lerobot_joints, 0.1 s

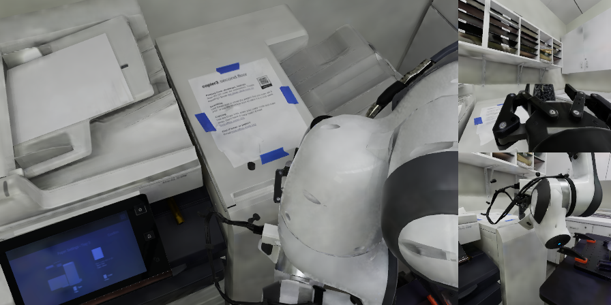R joints 19 33 21 -152 -103 55 0, 430 21 155, 72 -58 38, -63 -78 1, 88. Camera 146 343 785, 48 -23 -85, -43 -90 0
{"j1.pos": 18.6, "j2.pos": 33.5, "j3.pos": 21.3, "j4.pos": -152.4, "j5.pos": -103.1, "j6.pos": 55.2, "j7.pos": -0.5, "grip.pos": 100}

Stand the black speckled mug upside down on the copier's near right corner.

{"j1.pos": 18.3, "j2.pos": 33.5, "j3.pos": 21.5, "j4.pos": -152.1, "j5.pos": -103.1, "j6.pos": 55.5, "j7.pos": -0.5, "grip.pos": 100}
